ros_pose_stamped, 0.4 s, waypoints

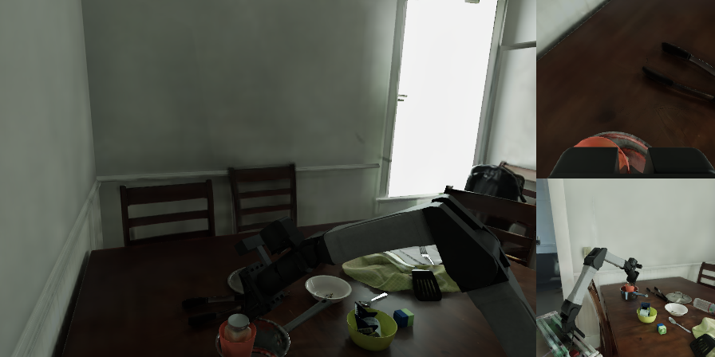R 562 56 106, 70 21 -68, 15 -98 -15, 2. Camera 119 568 572, 60 -77 -22, -78 -62 3
pose: {position: {x: 0.5624, y: 0.0563, z: 0.1057}, orientation: {x: -0.915, y: -0.040, z: -0.389, w: 0.098}}
gripper: {position: 0.0016}

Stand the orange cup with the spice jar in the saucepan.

pose: {position: {x: 0.5576, y: 0.0556, z: 0.0888}, orientation: {x: -0.923, y: -0.032, z: -0.373, w: 0.095}}
gripper: {position: 0.0000}
